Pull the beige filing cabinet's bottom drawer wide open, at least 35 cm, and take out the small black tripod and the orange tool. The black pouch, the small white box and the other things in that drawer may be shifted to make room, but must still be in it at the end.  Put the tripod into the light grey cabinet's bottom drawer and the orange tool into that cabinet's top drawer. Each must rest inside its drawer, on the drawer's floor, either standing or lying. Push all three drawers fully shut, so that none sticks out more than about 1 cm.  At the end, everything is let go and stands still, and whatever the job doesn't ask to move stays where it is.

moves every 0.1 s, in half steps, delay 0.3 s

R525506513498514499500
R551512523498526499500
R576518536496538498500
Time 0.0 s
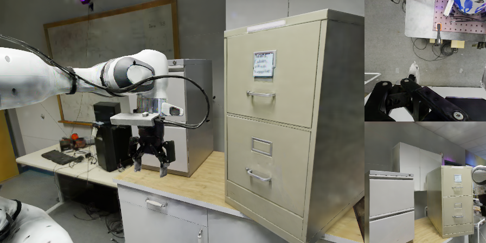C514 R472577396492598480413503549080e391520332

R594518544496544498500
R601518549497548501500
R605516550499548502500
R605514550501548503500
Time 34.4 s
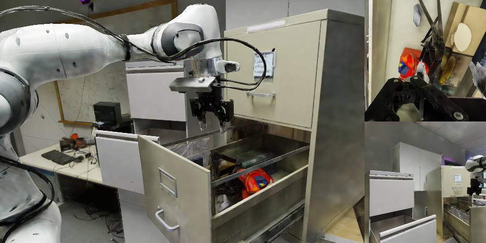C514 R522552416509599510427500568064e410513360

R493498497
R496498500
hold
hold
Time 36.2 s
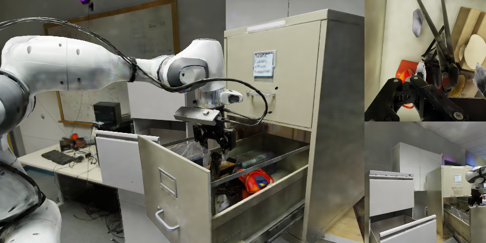C514 R522573415507599509427499568064e408513359

R507496503502500496460
R506490502502500496460
R506486502502500496465
R504470502502500496469
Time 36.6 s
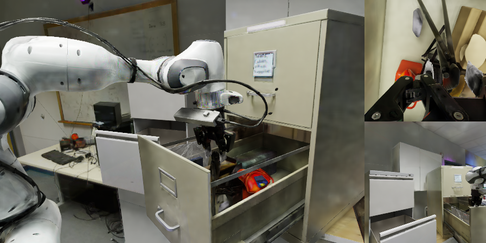C514 R523573415508599509427499568039e408513359

R504454502502500496469
R504424502501500498469
R504400502
R502372501
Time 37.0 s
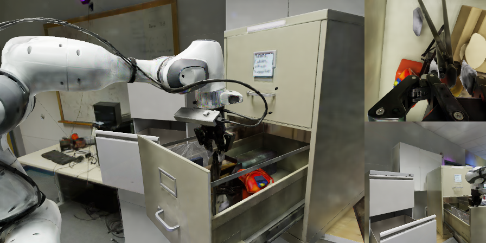C514 R523572415509599510427500568031e408513359

R504352502
R506340502
R511334505
R515334506
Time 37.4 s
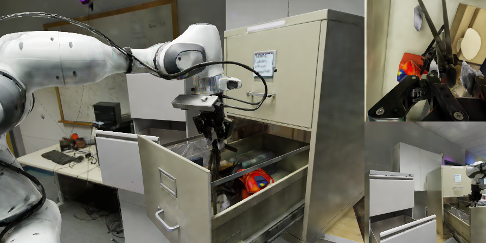C514 R522560415510599511426500568031e408513359

R518336510
R521382511
R523428512
R521468513
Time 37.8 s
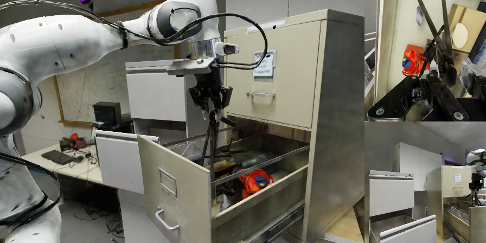C514 R521534414511599511426501567031e414513362

R517488511498504504490
R510490508
R506486507
R503480503
